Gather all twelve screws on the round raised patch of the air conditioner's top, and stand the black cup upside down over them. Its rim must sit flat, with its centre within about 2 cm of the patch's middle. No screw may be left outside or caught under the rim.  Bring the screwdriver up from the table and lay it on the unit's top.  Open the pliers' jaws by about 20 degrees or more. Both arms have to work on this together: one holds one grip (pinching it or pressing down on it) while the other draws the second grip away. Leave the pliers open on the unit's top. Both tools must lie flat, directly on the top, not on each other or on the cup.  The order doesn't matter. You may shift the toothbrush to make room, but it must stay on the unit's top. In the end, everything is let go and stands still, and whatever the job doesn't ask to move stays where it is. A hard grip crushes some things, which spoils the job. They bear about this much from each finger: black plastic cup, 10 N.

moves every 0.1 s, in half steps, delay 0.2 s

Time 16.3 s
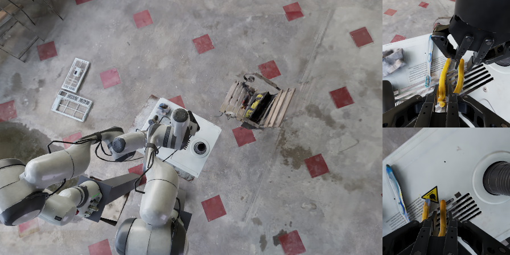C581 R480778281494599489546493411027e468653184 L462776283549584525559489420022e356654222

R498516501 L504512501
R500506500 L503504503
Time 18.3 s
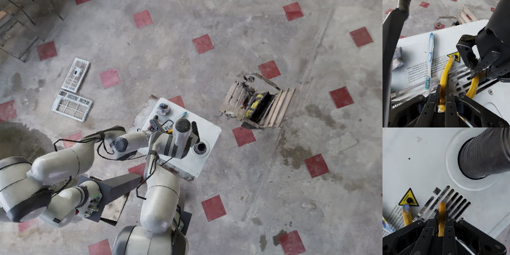C581 R481780270492599490513491401014e468650177 L463778284549583525559489420013e358656223

R495500480502520499490
R499500492500510500490
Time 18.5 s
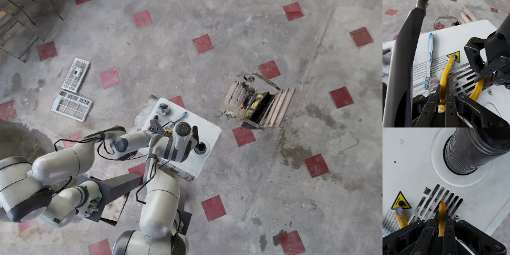C581 R480780267491599490504491401014e467649175 L463778284549583525559489420013e359656223

hold
hold
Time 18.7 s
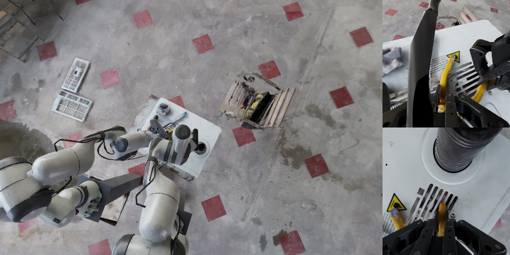C581 R480780265491599491499491400014e467648173 L463778284549583525559489420013e359656223

hold
R501500502500500500514 L497500499500500500514
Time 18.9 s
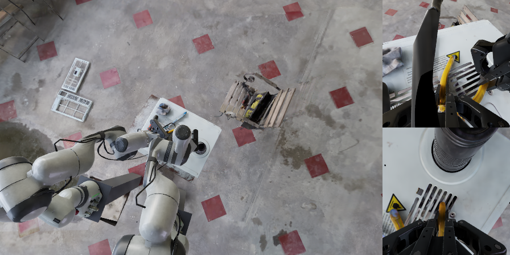C581 R480780265491599491499491400014e467648173 L463778284549583525559489420013e359656223

R501500502500500500514 L497500499500500500510
R501498502500500500514 L497500499500500500510
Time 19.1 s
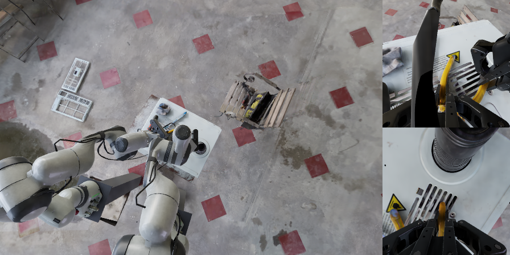C581 R480780266491599491499491400014e467648173 L463778284549583525559489420013e359656223

R499500498500500500506 L496496506
R501474497 L489472506
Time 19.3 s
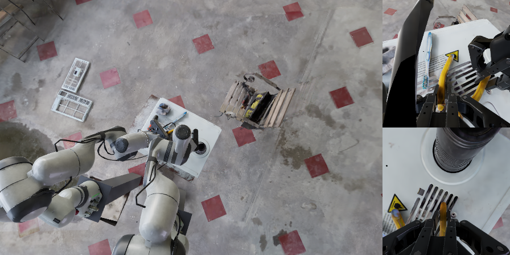C581 R480780266491599491499491400028e467648173 L464779282549584525559489420022e359656223

R504448501 L484448497
R507416502 L465426484
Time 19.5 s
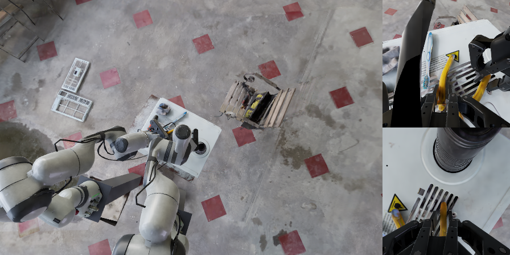C581 R480779266491599491499491400028e467648172 L463777283550583525559489420022e357655222

R508406504 L459430480
R506446500 L464458482
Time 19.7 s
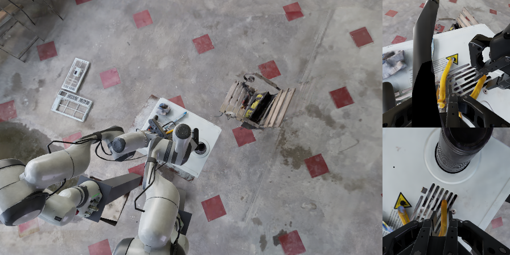C581 R481771267491599492499492400028e467647169 L461769282550583525560489420022e352652218

R507440502 L475462489
R506466500 L475470487
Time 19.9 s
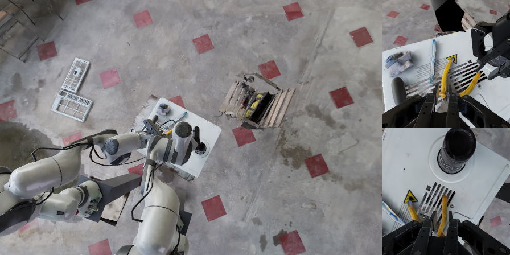C581 R481763267491599492499491400028e467646166 L457764281549583526560490420022e348649213

R504472501 L472480486
R506454500 L464478476
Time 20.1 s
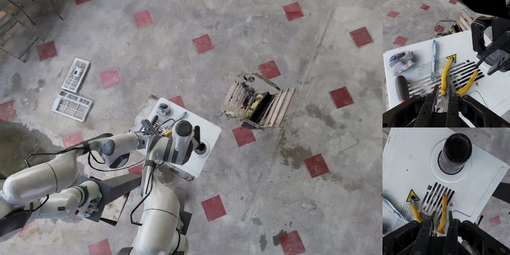C581 R482760268491599491499491400028e467646165 L456761280550583525559489420022e348648208

R505464503 L471468482
R505448503 L467458484
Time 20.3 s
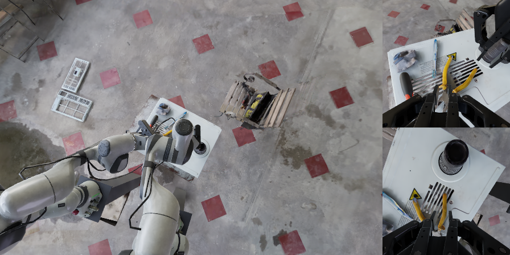C581 R482757268491599491499491400028e467646163 L452759278549583525560489420022e349646198

R506464498 L473460477
R505476503 L478484493
